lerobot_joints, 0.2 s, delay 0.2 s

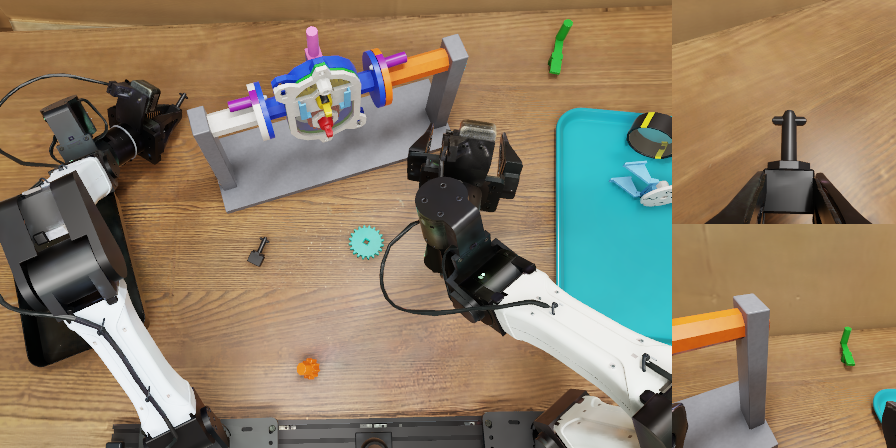R joints 37 82 40 20 50 12, 385 -125 228, 95 -24 -20, -23 -97 8, 93. L joints 24 134 81 8 49 34, 540 343 49, 73 -52 -44, -56 -83 3, 23. Camera 30 42 908, 33 2 -94, -2 -100 -2
{"right_j1.pos": 36.8, "right_j2.pos": 81.8, "right_j3.pos": 40.1, "right_j4.pos": 20.3, "right_j5.pos": 50.0, "right_j6.pos": 11.8, "right_grip.pos": 99, "left_j1.pos": 23.8, "left_j2.pos": 134.1, "left_j3.pos": 81.1, "left_j4.pos": 8.4, "left_j5.pos": 49.2, "left_j6.pos": 34.1, "left_grip.pos": 25}

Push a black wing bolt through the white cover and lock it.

{"right_j1.pos": 36.8, "right_j2.pos": 81.8, "right_j3.pos": 40.1, "right_j4.pos": 20.3, "right_j5.pos": 50.0, "right_j6.pos": 11.8, "right_grip.pos": 100, "left_j1.pos": 19.6, "left_j2.pos": 114.8, "left_j3.pos": 81.6, "left_j4.pos": -4.2, "left_j5.pos": 49.2, "left_j6.pos": 26.5, "left_grip.pos": 13}
